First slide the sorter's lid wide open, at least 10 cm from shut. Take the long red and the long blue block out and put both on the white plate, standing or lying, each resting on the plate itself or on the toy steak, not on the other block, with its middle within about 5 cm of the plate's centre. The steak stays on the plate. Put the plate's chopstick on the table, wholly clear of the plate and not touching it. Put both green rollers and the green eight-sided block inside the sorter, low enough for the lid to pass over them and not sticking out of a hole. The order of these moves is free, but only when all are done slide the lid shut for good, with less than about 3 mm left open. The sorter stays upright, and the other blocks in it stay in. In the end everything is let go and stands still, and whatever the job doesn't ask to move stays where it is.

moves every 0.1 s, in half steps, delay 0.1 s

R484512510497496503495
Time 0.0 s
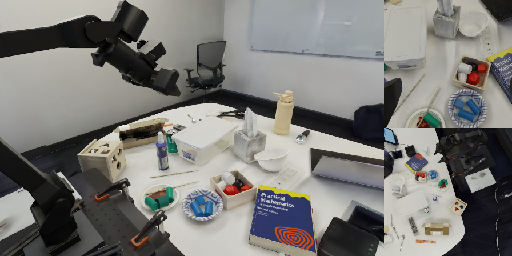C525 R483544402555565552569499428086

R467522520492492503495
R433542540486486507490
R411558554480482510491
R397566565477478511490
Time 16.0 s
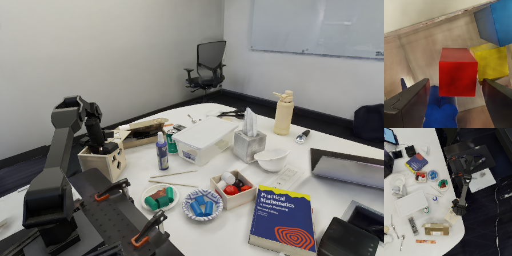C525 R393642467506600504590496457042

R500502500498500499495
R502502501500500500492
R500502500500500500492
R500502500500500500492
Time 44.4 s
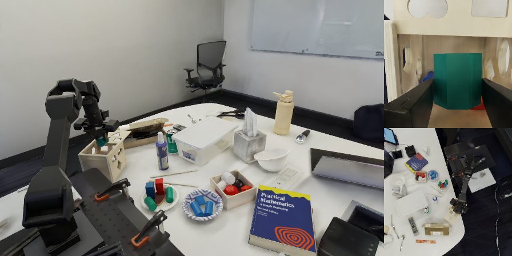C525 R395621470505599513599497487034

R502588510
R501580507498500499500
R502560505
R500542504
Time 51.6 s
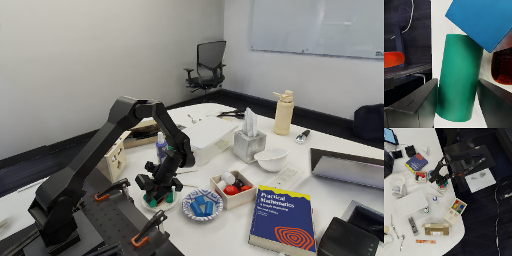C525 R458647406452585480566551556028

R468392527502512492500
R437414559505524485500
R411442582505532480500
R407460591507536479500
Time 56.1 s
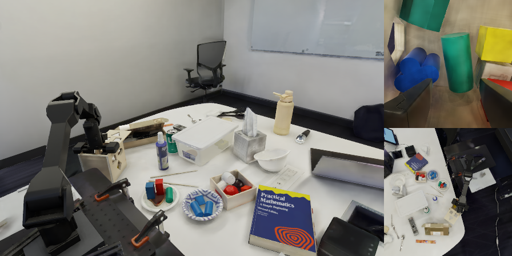C525 R393641459504600500600496498038

R511390501
R522378499503498499500
R570420497506494496500
R609464493511490494500
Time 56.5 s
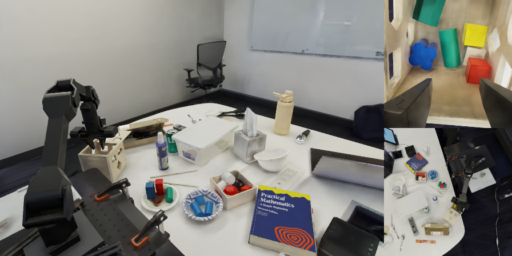C525 R398618459504600503600496499038

R630504477511492494500
R627516464511492494500
R616526446511492496500
R611532432509492495500
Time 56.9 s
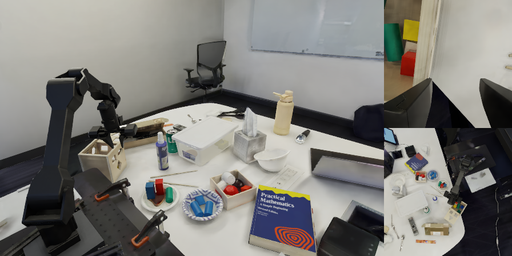C525 R421620454507599510600493503038

R605532425509492495500
R600534423511492496500
R599536420511492496500
R600536418509492495500
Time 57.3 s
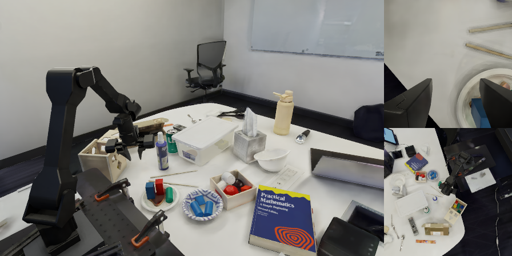C525 R442627439509598517599490508038

R600534418508494497500
R601534419508494497500
R592532426508494497500
R585528431509492495500
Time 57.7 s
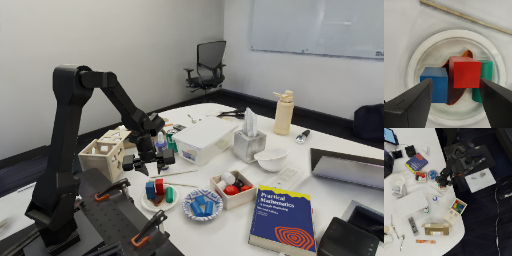C525 R462633423510597523599488511038

R557518454508494497500
R535512472
R513506491
R504504495
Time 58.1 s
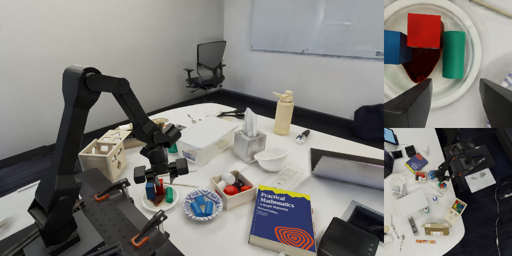C525 R473637414510596527598486513038

hold
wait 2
R505534509498502510500
R510564520496504522500
R509576524499504517500
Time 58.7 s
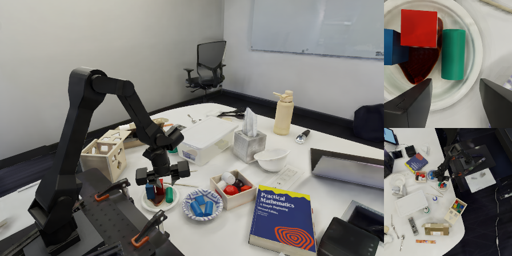C525 R473643416504597526599493513038

R504570524501502507500
R499552517
R501534512
R501516503
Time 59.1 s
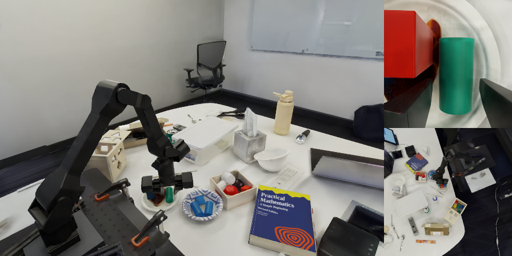C525 R474654419500597526599496512038

R501504503
R500500500500500500495
R502500501500500500495
R502500501500500500492
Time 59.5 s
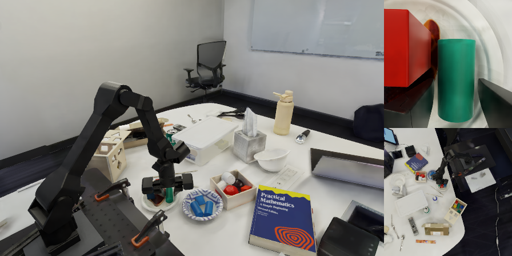C525 R473655419500597526599496512031

R500500500500500500492
R500500500500500500492
R501500498500500500492
R500500500500500500492
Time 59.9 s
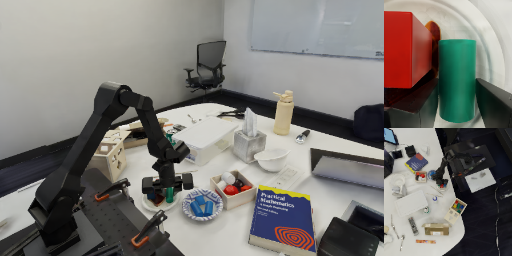C525 R473655419500597526599496512027

R500500500500500500495
R500500500500500500506
hold
hold
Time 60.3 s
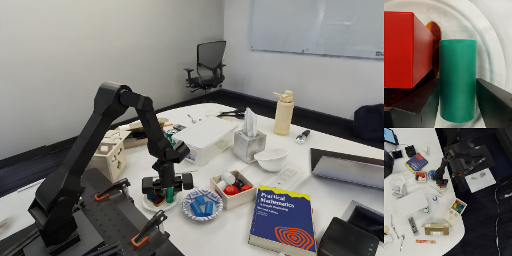C525 R473655419500597526599496512026

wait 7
R500480500
R500460500
R500420500
R499394497
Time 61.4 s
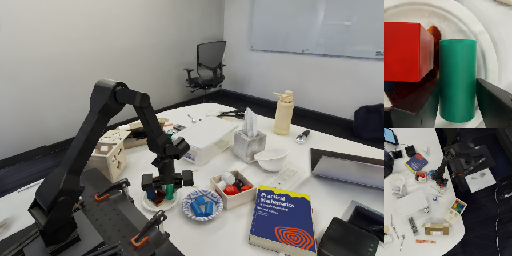C525 R474647420501596526599496512026

R469394514497504501500
R441408532496506500500
R410434551495508502500
R400456559495510502500
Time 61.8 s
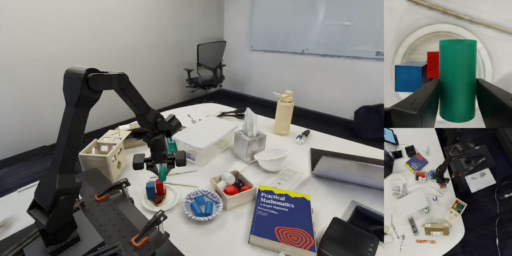C525 R466630424501597524599497510026

R392468562493510501500
R389468563493510501500
R392466562493510501500
R392468562493512501500
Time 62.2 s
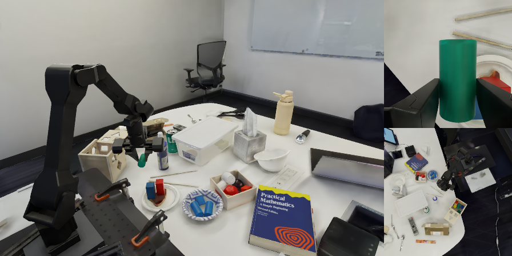C525 R445623436502598519600497503026

R390470561493512501500
R392472562492510503500
R390476561492510503500
R389480563492510503500
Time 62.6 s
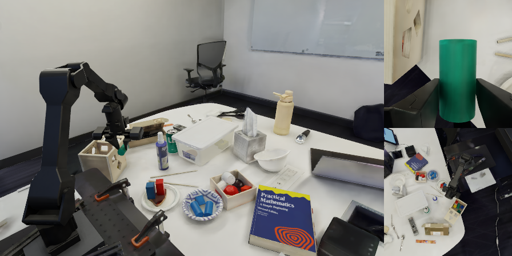C525 R423617449503599514600498496026

R390488561492512503500
R389492563492512503500
R410496551495508502500
R431498539496506500500
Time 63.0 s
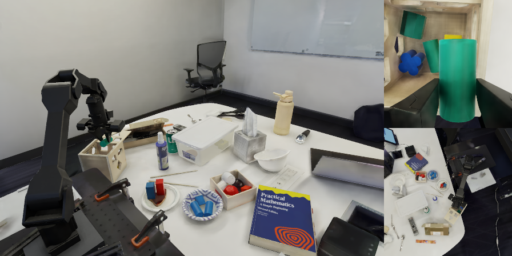C525 R401615461502600509599499488026

R467500520
R491500505
hold
hold
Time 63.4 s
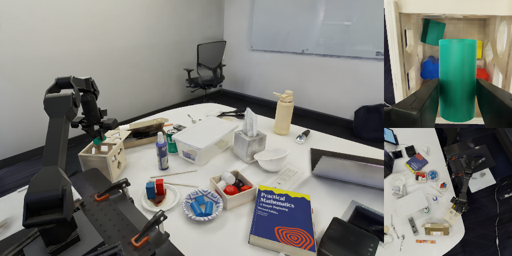C525 R395615465503600507599498486026

hold
hold
R497544488492500498500
R496588476484500497500
R497614474486500498500
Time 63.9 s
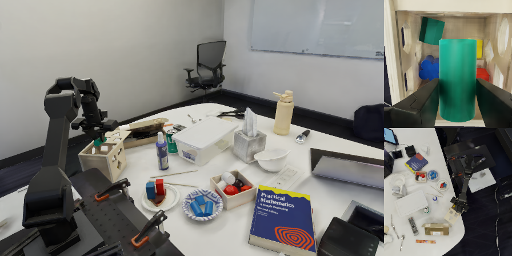C525 R395620464504600504599497486026

R499614479494500499500
R498588486
R499562488
R498528495
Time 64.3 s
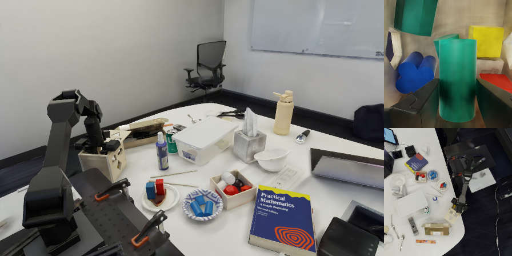C525 R394641459505600499599495487026

R499510497
R500500500500500500514
R499498502500500500512
R502500501500502500507
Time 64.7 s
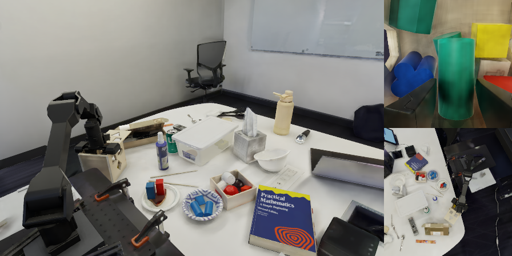C525 R394642459504600500599496487036

hold
hold
hold
hold
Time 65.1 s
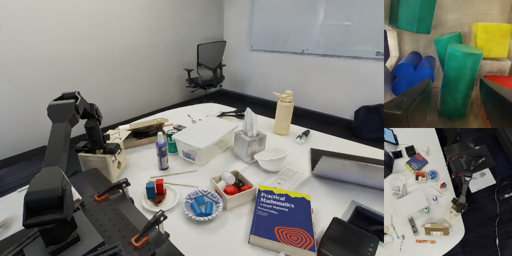C525 R394642459504600500599496487038

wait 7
R500460500
R501420498
R502388505504498500495
R506378511506500501495
R526418558524500500490
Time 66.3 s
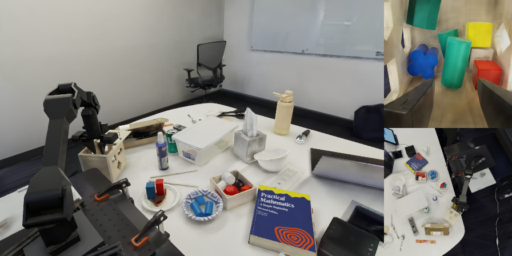C525 R394626460504600501599496486033

R543462597538500500490
R553492619547500500490
R551498618547502500490
R537500592536500499491
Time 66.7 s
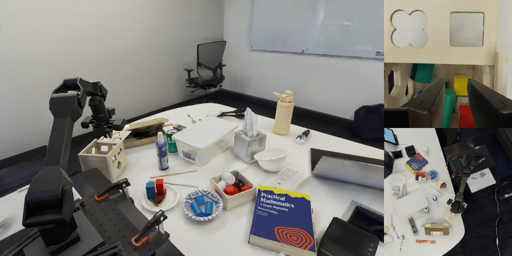C525 R404618481504595530599501485008

R526500563524500500495
R511500529513500500495
R502502510
hold
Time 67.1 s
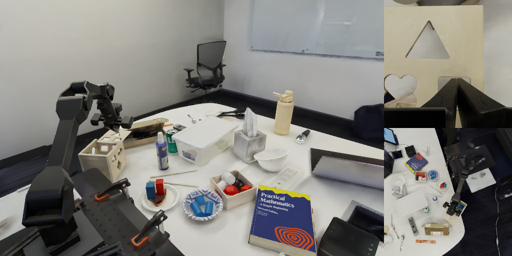C525 R407619489504591541599502485000

hold
hold
hold
R510522516504498502500
R518544533509498504500
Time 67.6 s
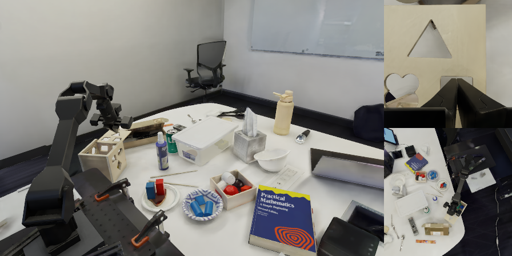C525 R407619490504591541599503485000

R516546527507500503500
R506534511
R499516502
R499510497
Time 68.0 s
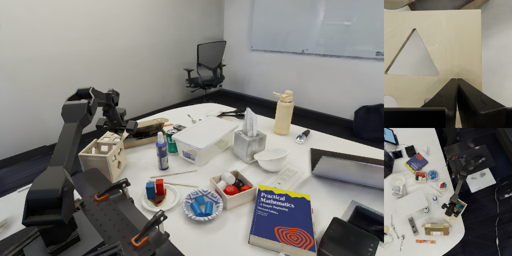C525 R409626494502589545599505486000

R497510479492500498500
R494510462483500499500
R490512445474500499500
R489512438470500499500
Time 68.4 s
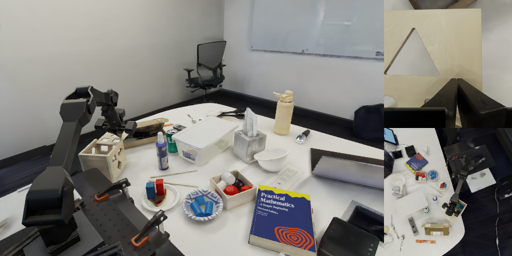C525 R409626489503592538599503485000

R489512433470498499500
R488510435470498497500
R490510436472500498500
R488508435474500499500
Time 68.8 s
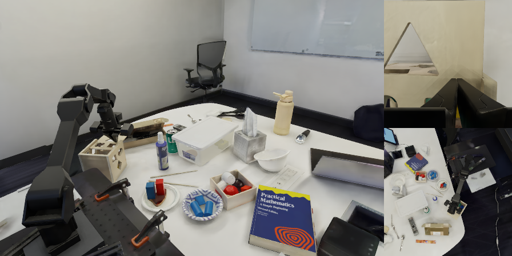C525 R407626476505598519599498486000

R492510437477500498500
R491510443481500498500
R493510457489500499500
R495508467
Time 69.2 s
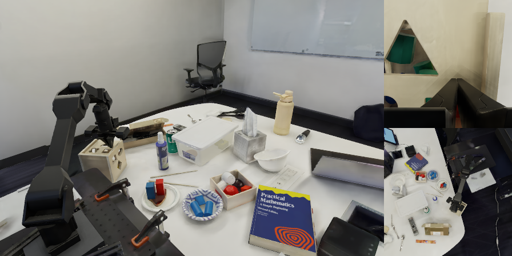C525 R405626467505599509599496486000

R497508483
R500508491
R500506496
R500506496
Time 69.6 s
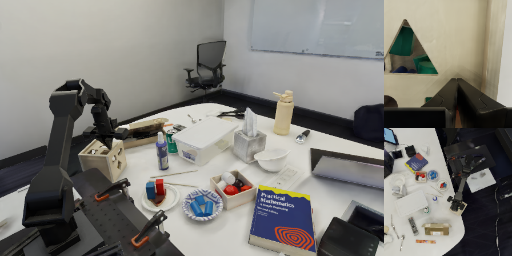C525 R405626465505599509599496486000

R498506495
R498506495
R500506496
R500504496
R500506496
R500506496
R500506496
R500506496
R501504498
R501504498
R499504497
R499504497
R500486496
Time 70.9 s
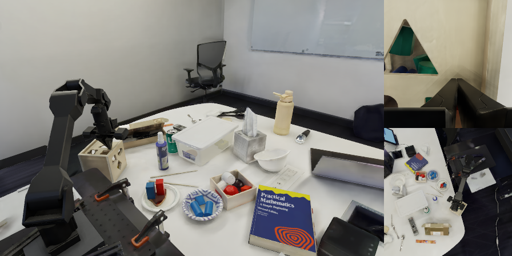C525 R405626465505599509599496486000

R498468495
R495438478501500498517
R491412467507500499517
R478418434514500498540
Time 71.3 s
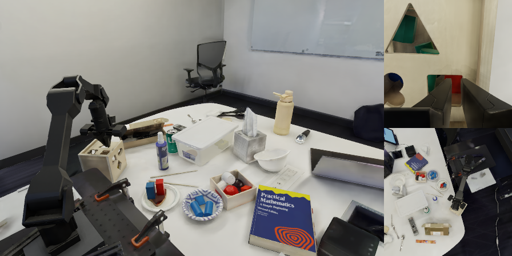C525 R404617460506600508599495486020

R471432410521500499539
R473452419519500498540
R481462441514502498528
R493478472507502499512
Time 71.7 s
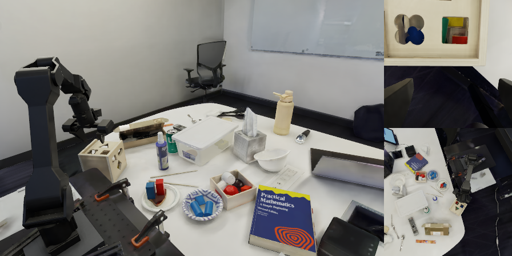C525 R399607445507598517599495486072

R498490495
R500494504
R501494503
R501494503
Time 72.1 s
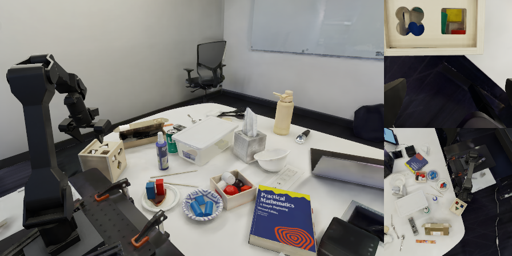C525 R398606443507598519599496485080

R500496504
R501496503
R499496502
hold
hold
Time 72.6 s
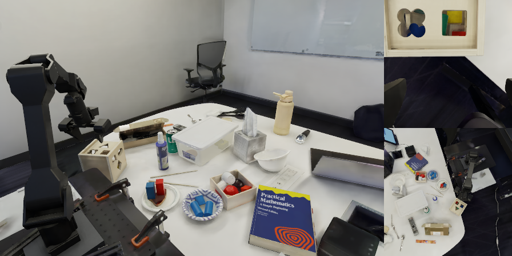C525 R398605443507598520599496485080

hold
hold
hold
hold
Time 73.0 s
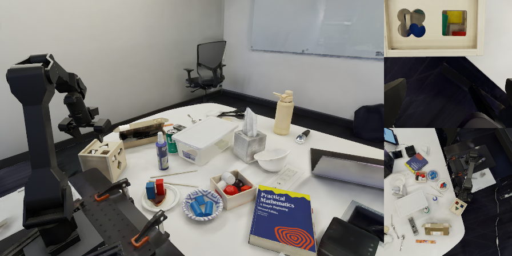C525 R398605443507598520599496485080

hold
hold
hold
hold
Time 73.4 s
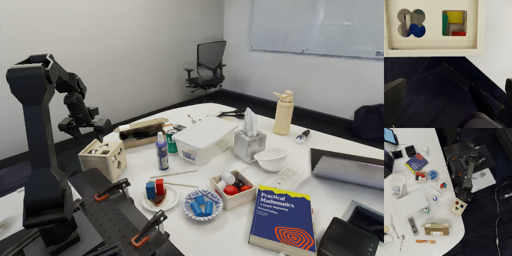C525 R398605443507598520599496485080

hold
hold
hold
hold
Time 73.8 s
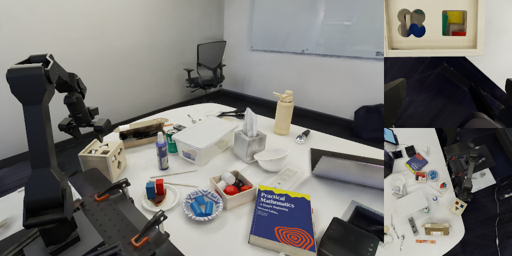C525 R398605443507598520599496485080

done
